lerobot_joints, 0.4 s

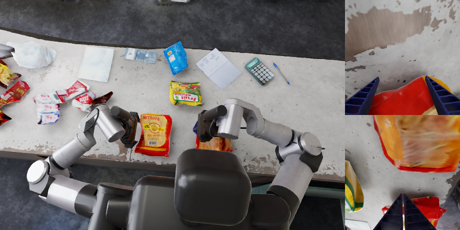R joints -65 -47 45 -122 -74 89 78, 320 -23 96, 11 26 -96, -99 -3 -12, 5. L joints -18 64 -12 -129 69 87 -44, 308 227 30, 16 -18 -97, 98 -5 18, 85. Camera 36 58 1116, 32 2 -95, 8 -100 1
{"right_j1.pos": -65.1, "right_j2.pos": -46.7, "right_j3.pos": 44.5, "right_j4.pos": -121.9, "right_j5.pos": -74.0, "right_j6.pos": 88.9, "right_j7.pos": 78.1, "right_grip.pos": 5, "left_j1.pos": -18.2, "left_j2.pos": 64.5, "left_j3.pos": -12.5, "left_j4.pos": -129.3, "left_j5.pos": 69.3, "left_j6.pos": 87.2, "left_j7.pos": -44.0, "left_grip.pos": 82}

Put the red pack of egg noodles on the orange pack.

{"right_j1.pos": -69.0, "right_j2.pos": -40.4, "right_j3.pos": 46.7, "right_j4.pos": -121.7, "right_j5.pos": -69.4, "right_j6.pos": 90.0, "right_j7.pos": 86.6, "right_grip.pos": 3, "left_j1.pos": -18.2, "left_j2.pos": 64.5, "left_j3.pos": -12.5, "left_j4.pos": -129.3, "left_j5.pos": 69.3, "left_j6.pos": 87.2, "left_j7.pos": -44.0, "left_grip.pos": 83}
